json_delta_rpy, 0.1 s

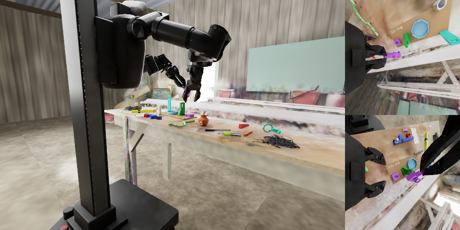R 422 -181 135, 38 43 -82, 81 -58 7, 60. L 474 -93 235, 53 -42 -74, 68 -30 66, 8. Camera -577 -840 258, 76 62 -18, 63 -77 0

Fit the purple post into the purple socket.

{"left": {"position": {"x": -0.2, "y": -0.3, "z": -0.2}, "grip": 0.00}}
